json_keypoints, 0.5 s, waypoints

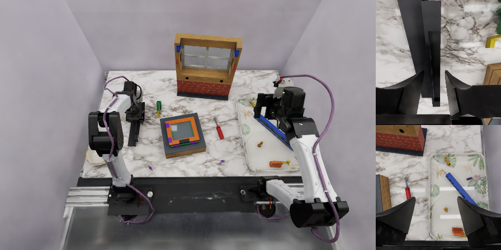R 300 -298 264, 83 1 -55, 1 -100 1, 83. L 381 304 38, 26 0 -96, 0 -100 0, 42. Camera -167 47 949, 50 -1 -87, -2 -100 0
{"right": {"points": [199.8, -298.2, 330.4, 299.1, -245.8, 263.5, 300.4, -349.2, 264.5]}, "left": {"points": [349.1, 303.3, 153.3, 380.7, 272.6, 37.4, 380.7, 335.1, 37.7]}}

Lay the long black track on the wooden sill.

{"right": {"points": [199.8, -298.2, 330.5, 299.1, -245.9, 263.6, 300.4, -349.2, 264.6]}, "left": {"points": [349.2, 303.3, 152.7, 381.0, 293.9, 37.0, 381.0, 313.9, 37.1]}}
